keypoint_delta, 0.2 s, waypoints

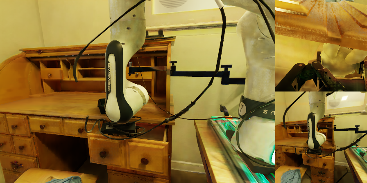R -73 387 601, 6 98 18, -100 5 7, 52. Camera 266, 0 20 98, 100 3 0

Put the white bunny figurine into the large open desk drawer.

R505510503462502508542498502
